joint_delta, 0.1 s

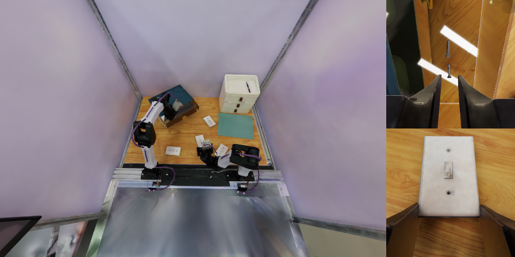R joints 73 99 21 45 52 26, 213 -42 24, 91 26 -33, 28 -96 1, 69. L joints -10 114 102 -61 16 42, 416 211 128, 23 -32 -92, -81 -59 1, 18. Camera -158 25 954, 50 1 -86, 2 -100 0

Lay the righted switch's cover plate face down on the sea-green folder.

R500500500500500500487 L500501520480498500501
